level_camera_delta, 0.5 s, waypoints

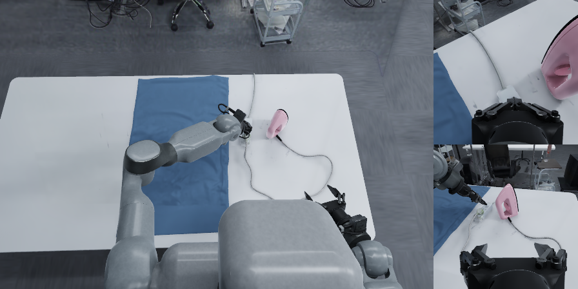R 377 1083 272, -24 58 78, 96 2 27, 89. L 164 1243 609, 38 78 49, 79 0 -61, 0. Camera 1287, 2 93 38, 100 -2 0

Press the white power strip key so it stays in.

L500509500501500499500
